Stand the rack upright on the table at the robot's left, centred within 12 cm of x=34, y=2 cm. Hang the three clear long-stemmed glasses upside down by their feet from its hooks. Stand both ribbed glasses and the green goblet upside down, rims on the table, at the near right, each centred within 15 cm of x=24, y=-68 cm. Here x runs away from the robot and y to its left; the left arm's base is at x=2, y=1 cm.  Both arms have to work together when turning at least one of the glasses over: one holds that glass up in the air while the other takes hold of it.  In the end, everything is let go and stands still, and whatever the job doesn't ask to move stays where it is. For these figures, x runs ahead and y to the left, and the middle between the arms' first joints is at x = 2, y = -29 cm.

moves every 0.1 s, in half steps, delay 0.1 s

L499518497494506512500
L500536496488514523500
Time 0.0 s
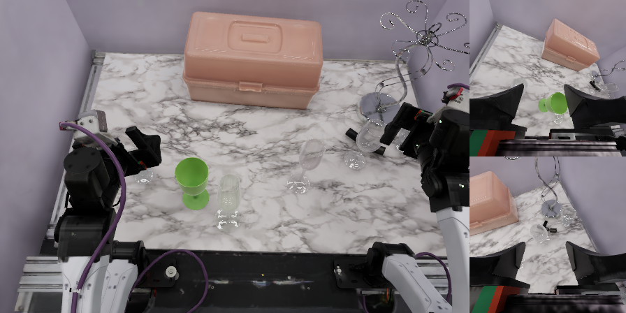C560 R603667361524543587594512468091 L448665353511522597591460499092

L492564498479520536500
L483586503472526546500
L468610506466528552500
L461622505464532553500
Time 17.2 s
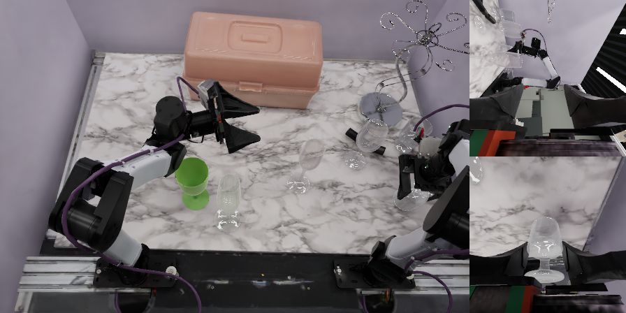C560 R627721344502599514599499490068 L515663364597492524488402514091

R485518463485500503490
R483516462485500503490
R484516460484500505490
R483514460484500505490
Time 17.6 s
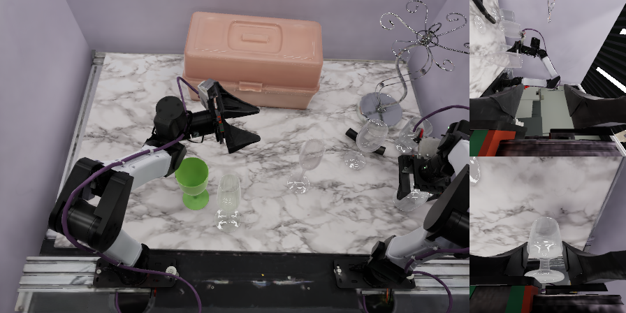C560 R627722344503599514599499490068 L515663364597492524488402514091

R484510465485500503490
R488506471487500503490
R492502480492500503490
R496500491
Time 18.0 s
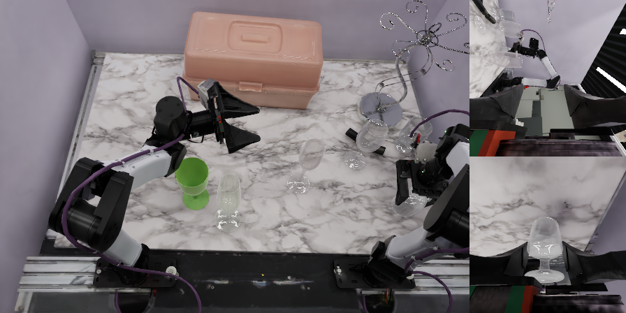C560 R626723340502600509599499490068 L515663364597492524488402514091

R497500496
hold
hold
hold
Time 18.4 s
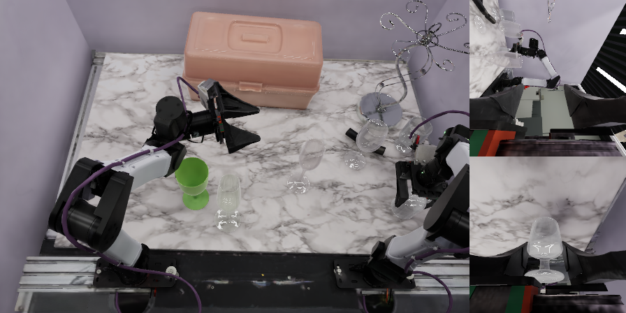C560 R625723339501600507599500489068 L515663364597492524488402514091

R499500502500500500524
R499500502500500500524
R499500502500500500523
hold
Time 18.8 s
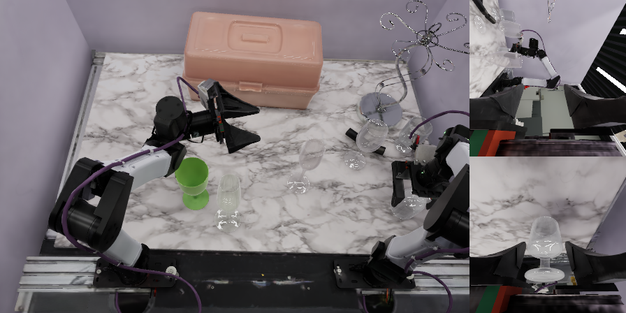C560 R625723339501600507599500489089 L515663364597492524488402514091

hold
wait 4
R494482490496500503500
R487464478490500506500
R484432474490500506500
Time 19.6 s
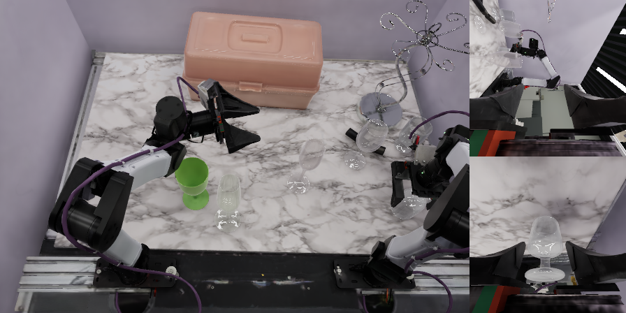C560 R624723338500600506599501489091 L515663364597492524488402514091

R489400481493500505500
R505386516511502497500
R516386540522504491500
R522414581540508487500
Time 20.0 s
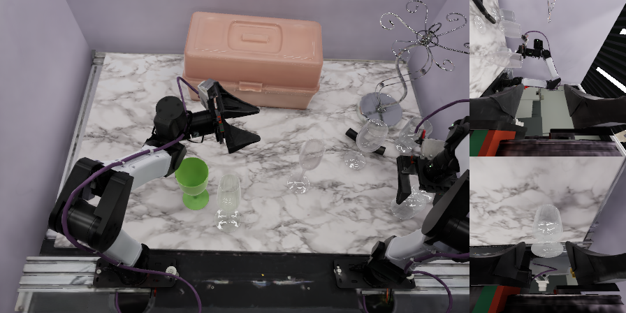C560 R624711338499600504599501490091 L515663364597492524488402514091

R523438613556512486500
R525454643579514486500
R530454670599512483500
R532456665614508480500
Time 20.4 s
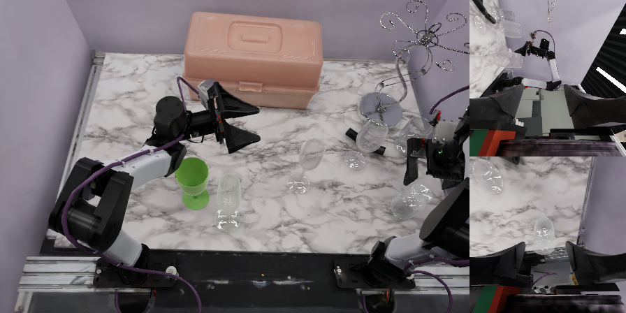C560 R628704349507597525599497483091 L515663364597492524488402514091

R532460649617504477500
R532462631612500479500
R538456627608496479500
R546452625592492482500
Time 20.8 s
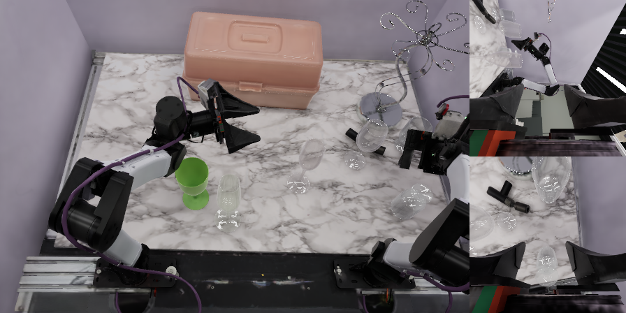C560 R630707363515577562598498479091 L515663364597492524488402514091

R545454618581490483500
R539468599557490489500
R531490576541490494500
R518486552527492496500
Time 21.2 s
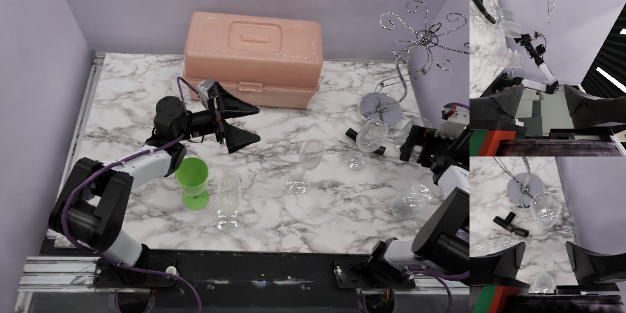C560 R635709375516557581598501480091 L515663364597492524488402514091

R513478536522494496500
R507470526521496495500
R504470522519496494500
R504474518515496497500
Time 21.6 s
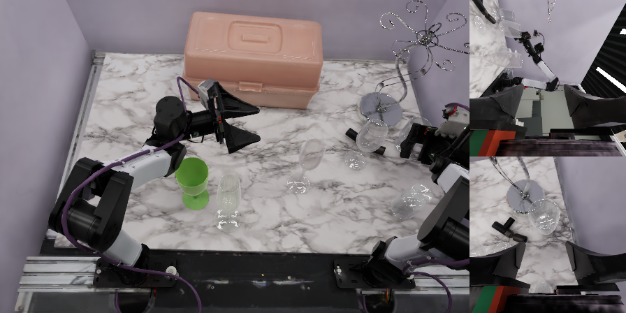C560 R636709379515553583598502481091 L515663364597492524488402514091

R502478514513496496500
R503480513511496497500
R502484510508498497500
R502490505
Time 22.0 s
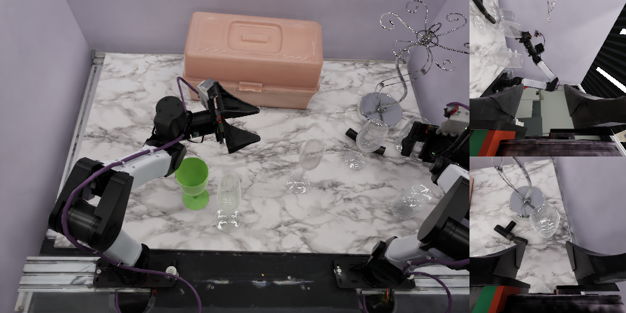C560 R637707380515549586598501482091 L515663364597492524488402514091

R501496503
hold
hold
hold
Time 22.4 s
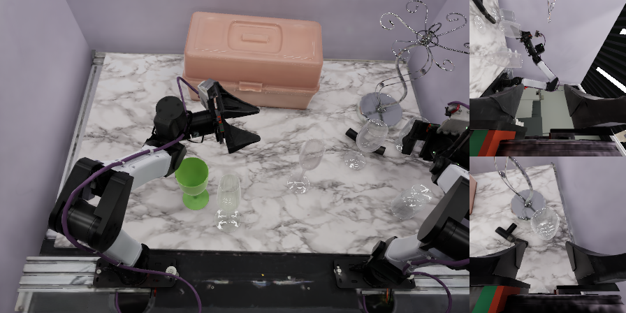C560 R637706381515547587599501483091 L515663364597492524488402514091

hold
R504506518501502498500
R509508539505502496500
R511522553
R511530562501502498500
R511516562
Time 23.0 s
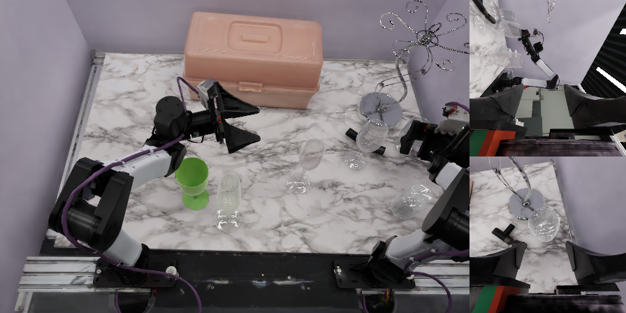C560 R637711384514548586598502482091 L515663364597492524488402514091

R516498565505502494500
R519484559508502493500
R517484554508502493500
R513488545505502494500
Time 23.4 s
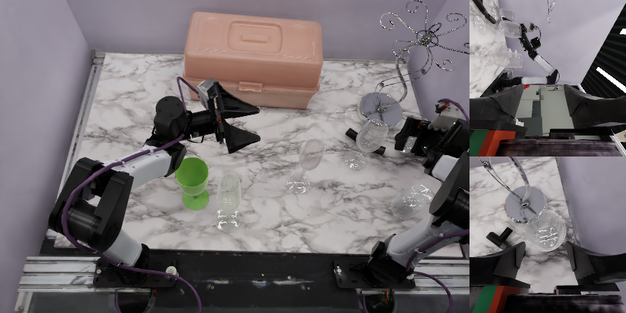C560 R638716390513549586598503483091 L515663364597492524488402514091

R509492539504500493500
R509488531504500493500
R509484527505500494500
R509480522505502494500
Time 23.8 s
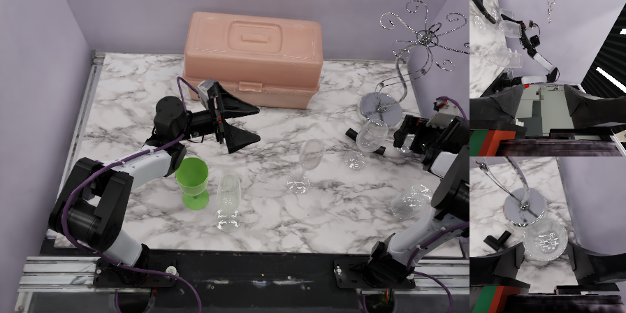C560 R638717392513550586599504483091 L515663364597492524488402514091

R509480522505502494500
R507482522503502495500
R508482520503502495500
R506484519503500495460
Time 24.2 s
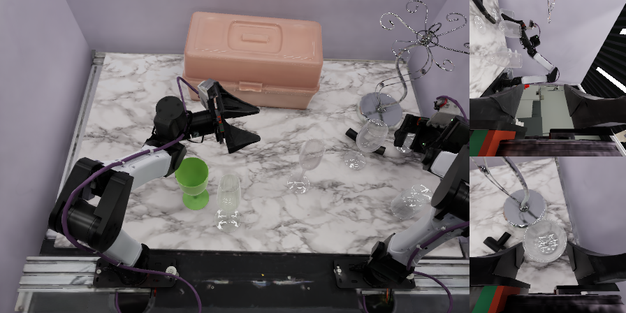C560 R638716393514548586599503483091 L515663364597492524488402514091

R504492509501500498460
R501502503498500499460
R500504500498500499460
R498504499498500499460
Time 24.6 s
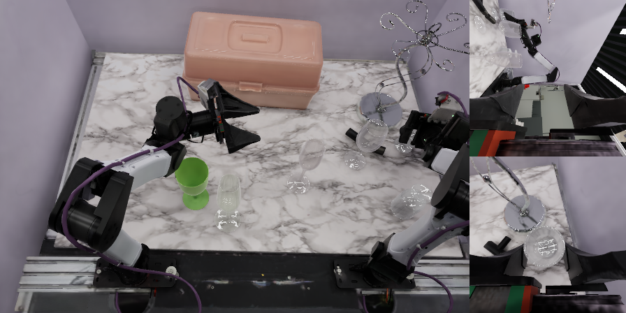C560 R639714395515547587598501483069 L515663364597492524488402514091

R498504499500500500460
R498504499
R499504497
R499504497
R499504497
R499504497
R499504497
R499504497
R499504497
R499504497
R499504497
R497504496
R497504496
R497504496
R497504496
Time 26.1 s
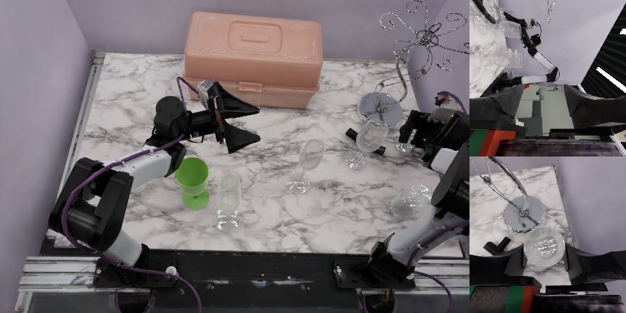C560 R639714396515546587598501483069 L515663364597492524488402514091

R497504496
R497504496
R497504496
R497504496
R497504496
R497504496
R497504496
R497504496
R497504496
R493498487490500506490 L511498505517500502500
R487490478483500511490 L524496510534500504500
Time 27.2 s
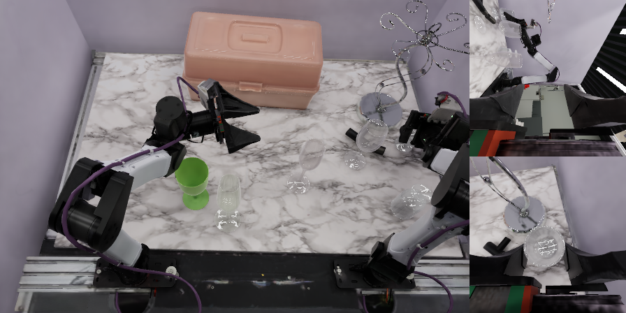C560 R639714396515546588598501483069 L515663364597492524488402513091

R490452479490510520490 L547490526556498504500
R496412487500518527490 L569488540572500503500
R503380490517534540490 L586486551583498500500
R510346498536546548490 L592486554589496498500
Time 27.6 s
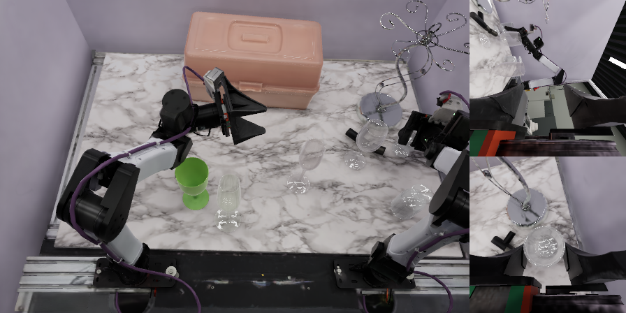C560 R636714391513555583597509478069 L520662368597489521491401491091

R509322505554554552490 L592480554593492494500
R506312510564556555490 L592474554596488488500
R494316512571552559490 L589474550593486485500
R482330509573548560490 L588480547589486480500
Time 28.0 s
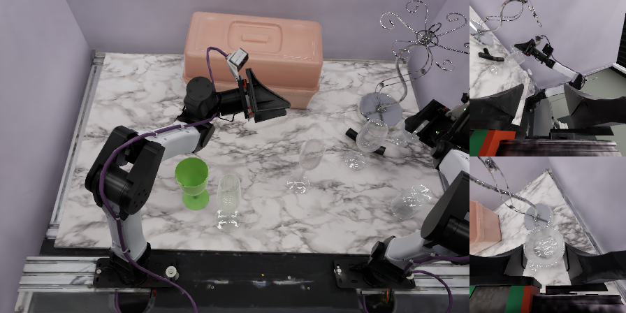C560 R634697389520546586584538461069 L533661376597481514490413452091

R464342509576538562490 L577486539577486481500
R454340510580530559490 L569488533569486479500
R440334516584520556490 L553492523549488483500
R435328514585514557490 L545494517537492485500
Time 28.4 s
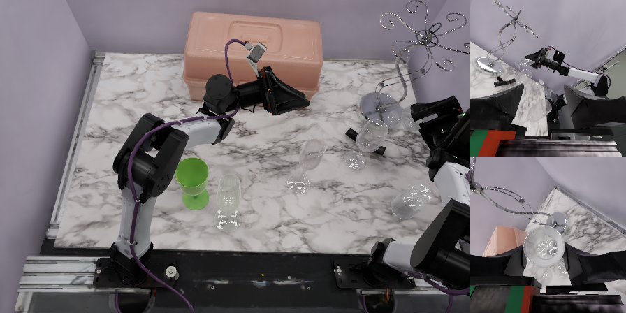C560 R627685388526532591559570459069 L544661382595470509487435425091

R427330510584506559490 L531494509522494489500
R421336505583500563490 L521494506514496491500
R413346498574494565490 L514496503505496494500
R407354493571488568490 L513496502503496495500
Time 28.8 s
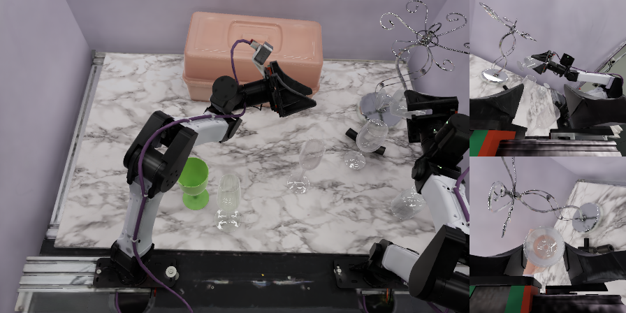C560 R614673389521515597533592479069 L548661383594466507486445418091

R402364490561480569490 L513498502503496495500
R399374486554476570490 L513498502
R396390487544470568490 L513498502
R390402486535466563490 L508502502
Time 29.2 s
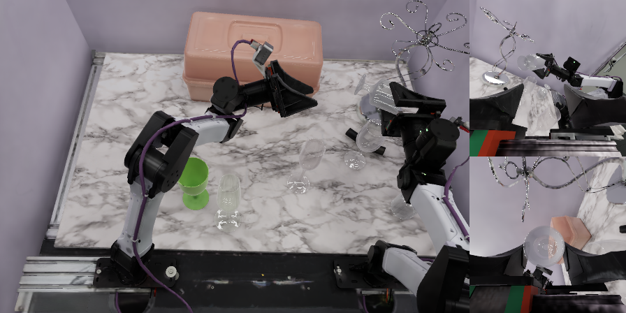C560 R597666388508505600502600495069 L548660383593465507486447417091

R399412486529468553490 L503500504
R408420487524470546490
R429424489523476534490
R446428491523482525490
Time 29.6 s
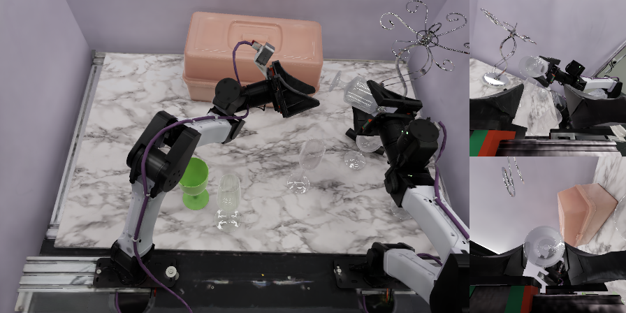C560 R579664387490504599478597494069 L549660383593464508486447416091

R471430494523490516490
R486432497524494510490
R496434498523498507490
R501434498524500506490
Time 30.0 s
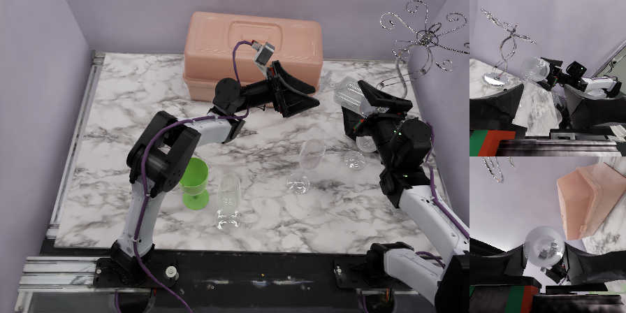C560 R574663386485503599472596492069 L549660383593464508486447416091

R501434498524500506490
R499434497525500504490
R499436497523500503490
R499442497521500504490
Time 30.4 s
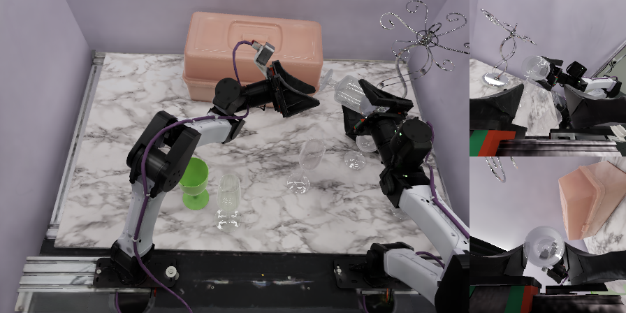C560 R574662386485501599471595495069 L549660383593464508486447416091

R501452498517500502490
R501460498513500502490
R500468500509500500490
R500478500506500501490
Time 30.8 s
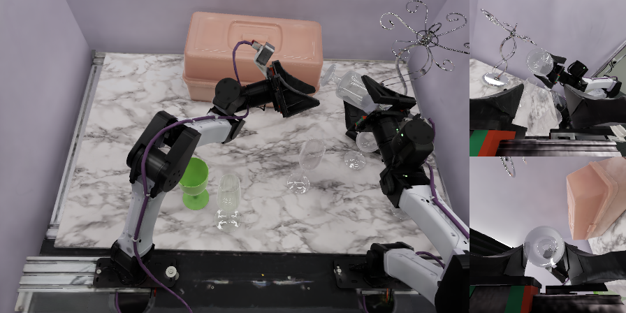C560 R574658386484495599470595500069 L549660383593464508486447416091

R500488500
hold
hold
R500504500
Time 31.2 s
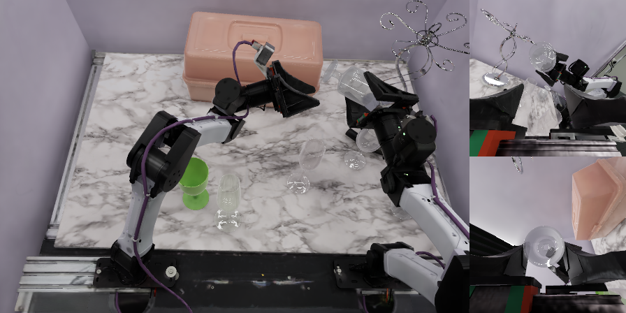C560 R574655386484492598469595503069 L549660383593464508486447416091

R500504500
R500504500
R500504500
R500504500
R500504500
R500504500
R500504500
R500504500
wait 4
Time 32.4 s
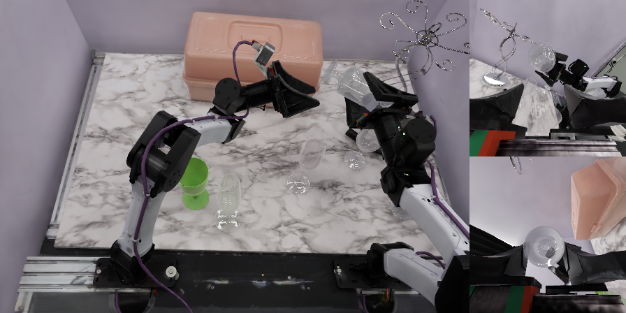C560 R574655386484493599469595502069 L549660383593464507486447416091

hold
L519502507495498504500
L539504516492498507500
L560494519492496507500
L575492520495496506500
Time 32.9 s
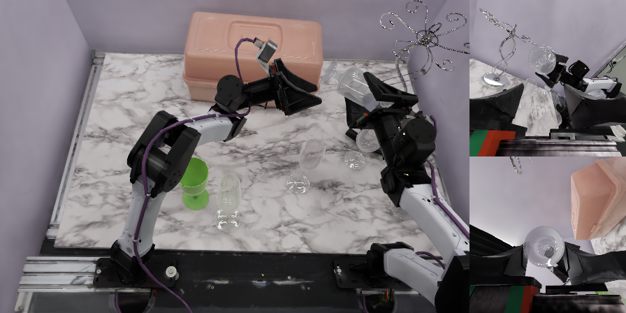C560 R574655386484493599469595502069 L551658384593465507486447417091

L574494518495496504500
L570494518495494504500
L556498518496494503500
L547498517496492503500
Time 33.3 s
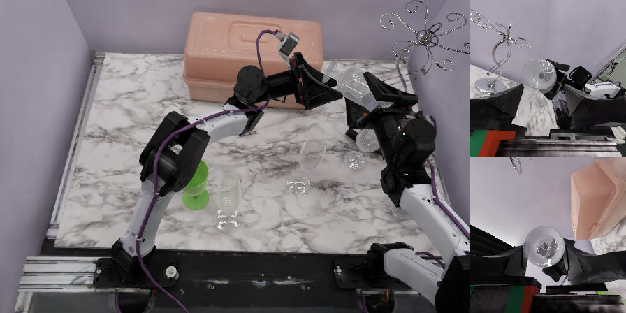C560 R574655386484493599469595502069 L562654384594465505484447417091

L539500516496494503500
L533502515496494503500
L528502512497494501500
L524502510498494499500
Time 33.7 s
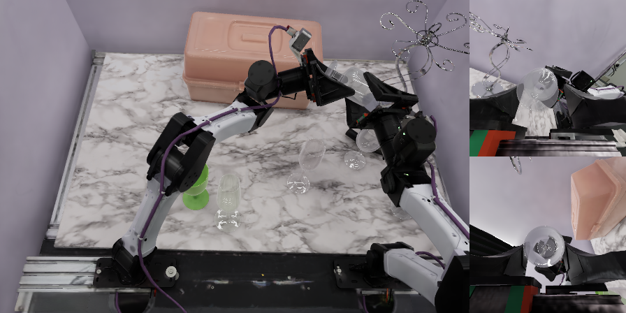C560 R574655386484493599469595502069 L568652385594465505485447417091

L518504509498494499500
L512506508
L506508510497494501500
L506508510
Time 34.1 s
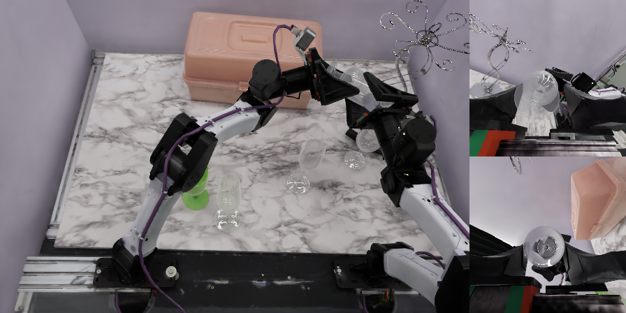C560 R574655386484493599469595502069 L570652385593465505484447417091

L504506509
L504506509
L505504507500496500460
L504504505500496500460
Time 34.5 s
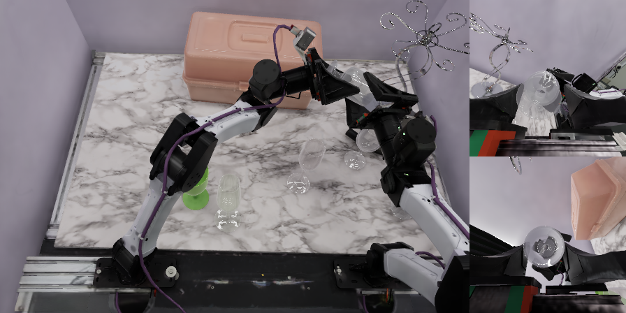C560 R574655386484493599469595502069 L570652386593465507486446417086

L504504502500498500460
L503504499500500500460
L503502499500500500460
L503502499500500500460
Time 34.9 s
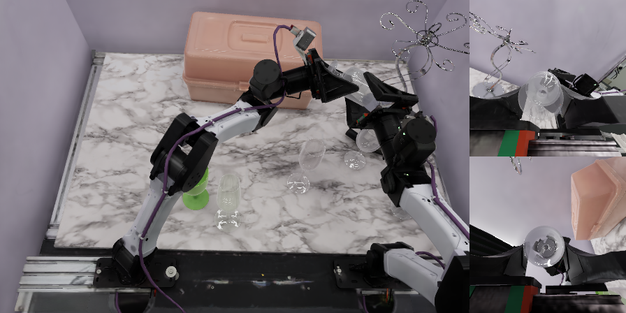C560 R574655386485493599469595502069 L570652386593465507486446417068

hold
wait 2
R500500500500500500523
R500500500500500500523
R500500500500500500523
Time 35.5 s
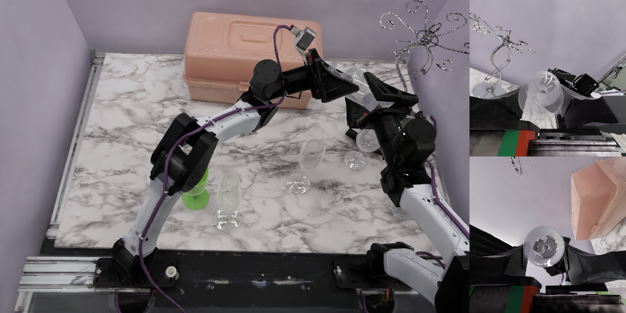C560 R574655386485492599469595503078 L571653386594466508487446417068

R499506502 L496492500
R499506502 L489484499
R499506502 L489484499
R499506502 L490484497
R499506502 L493484496
R499506502 L494484495
R503516486494498499500 L494484495
R506528471489498499500 L495486493
R508538441486498497500 L496486491
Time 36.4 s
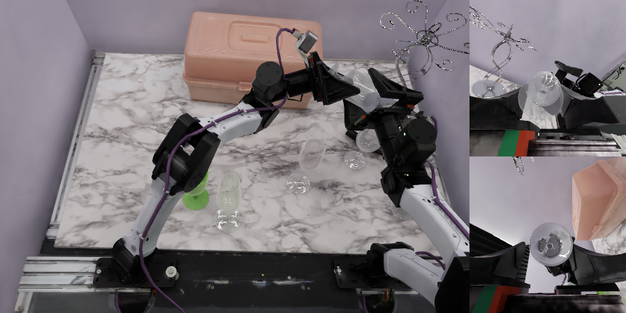C560 R575654386485492599469595503091 L572655386594466508487445418068

R510550415483498498500 L496486495
R513546405489498490500 L495490502
R516544412494500481500 L495490502
R524562449493502456500 L483518520501492516490
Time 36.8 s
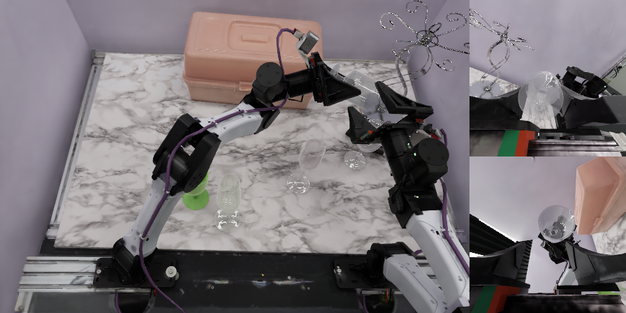C560 R575650372483486598470595508091 L572654385594466506486445418068

R527584482491504435500 L471544539499488533490
R543604517486510414500 L441564549499480554490
R553610527485512402500 L415572555499474567490
R563602535489508395500 L421576527506476575490
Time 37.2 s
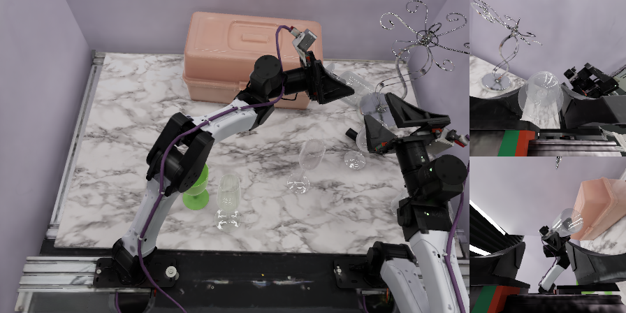C560 R581650366486483598497599516091 L567659390597479512498444417068

R568590535492504393500 L438576498513482576490
R568572537499494392500 L482574457524492575490
R568550537506486391500 L515580431533498575490
R574540545513478392500 L549572404543508574490
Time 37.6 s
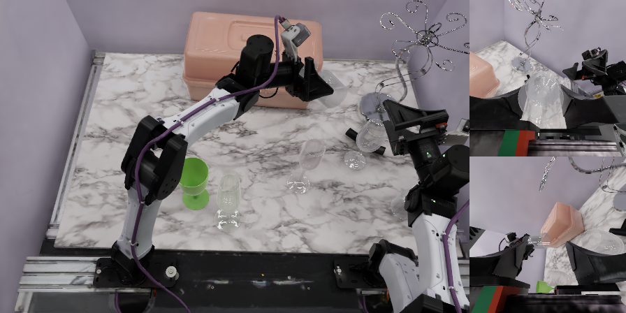C560 R594662373487496599543590509091 L557663391597509523525454415068

R580542550514476395500 L566550388550516568490
R584550550514476397500 L568528384554520561490
R587554545516480398500 L564520393555520555490
R589552537519484402500 L561538399545516552490
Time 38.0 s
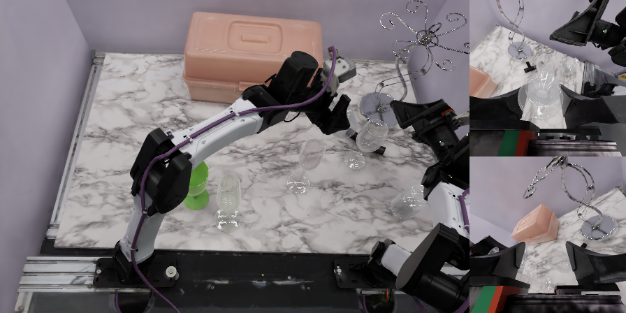C560 R608671382479502598576563515091 L569669372592534520527482405068

R592546536521486403500 L563566400536512552490
R585546532518490417460 L570612403521506551490
R577548530515492427460 L573650407507500553490
R556544522509494448463 L565678421493492548490
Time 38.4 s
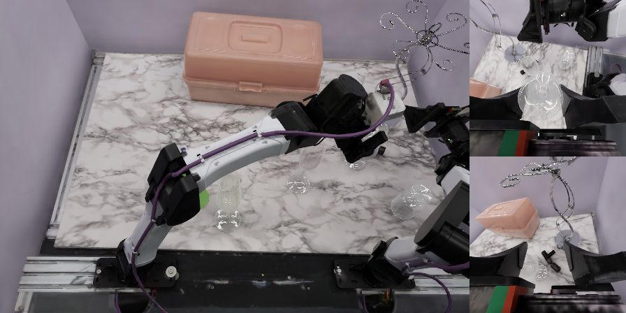C560 R622677389475503597594525523067 L580670354587546519520504402068

R544540516503496463490 L559682434486486545490
R528528507500498478494 L545670451483482534490
R518522500499500488500 L542654461480480526490
R511518497 L533630479486482515490
